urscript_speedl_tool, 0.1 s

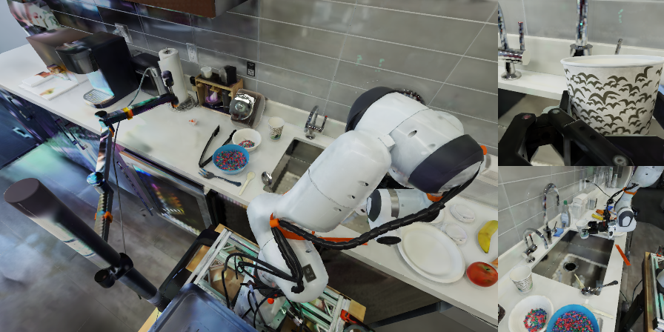R 502 748 621, 19 13 97, 98 0 -19, 80. Camera 1052, 0 76 65, 100 0 0

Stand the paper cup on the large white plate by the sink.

speedl(in_tool([0.011, 0.065, -0.071, -0.08, 0.03, 0.00]), a=5)
rq_move(24)
